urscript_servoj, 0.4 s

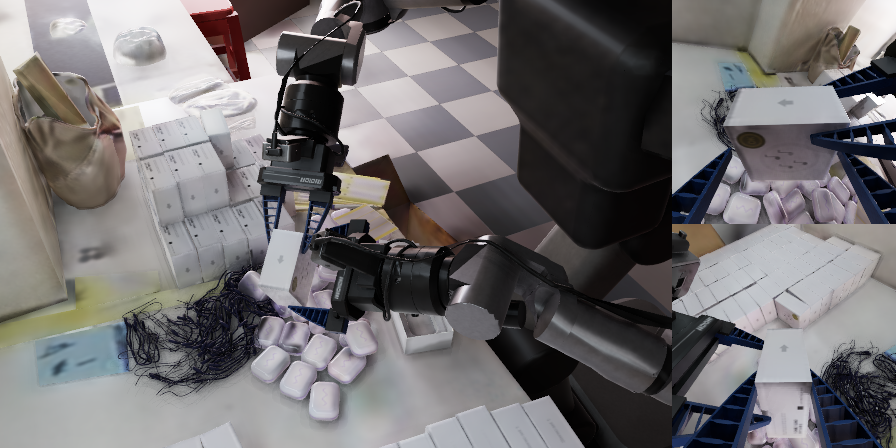R joints -59 -61 54 -112 110 -42 101, 445 -11 256, 38 65 -65, 82 -57 -9, 45. L joints -13 34 -25 -121 -141 -37 -114, 430 18 216, 66 -65 -37, -48 -75 46, 101. Camera 583 626 871, -23 -71 -67, -95 31 0
servoj([-1.0319, -1.0667, 0.9365, -1.9550, 1.9173, -0.7256, 1.7674]) # right
rq_move(141) # right
servoj([-0.2257, 0.5924, -0.4446, -2.1040, -2.4665, -0.6488, -1.9924]) # left
rq_move(0) # left

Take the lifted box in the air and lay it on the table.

rq_move(152) # right
servoj([-0.2437, 0.5733, -0.4557, -2.0761, -2.4736, -0.6429, -1.9873]) # left
